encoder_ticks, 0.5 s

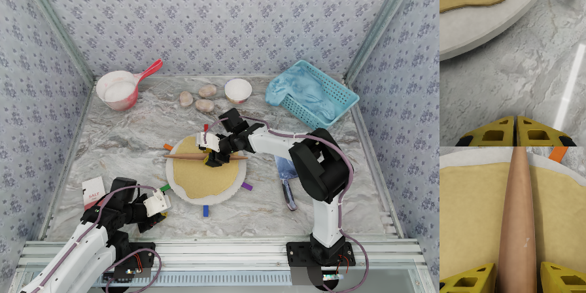R joints 37 115 72 -15 -33 -44, 317 50 52, 2 70 -71, 100 1 4, 33. L joints -16 37 10 -36 29 47, 127 188 16, 25 -57 -78, -92 -38 -2, 0. Camera -113 -3 857, 50 0 -86, 0 -100 -1
2469,3352,2873,1873,1669,1542,33,1863,2468,2158,1636,2383,2578,0

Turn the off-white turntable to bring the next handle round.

2419,3462,3051,1762,1642,1479,32,1875,2515,2183,1649,2405,2597,0
